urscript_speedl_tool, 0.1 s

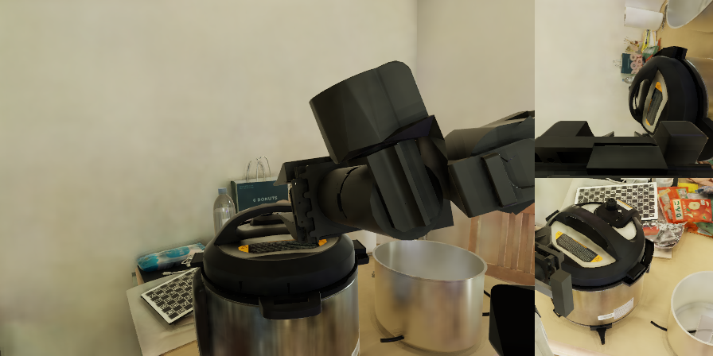R 15 80 378, -20 15 97, 9 99 -14, 38. Camera 434, -1 13 99, 100 6 0

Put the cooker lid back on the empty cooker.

halt
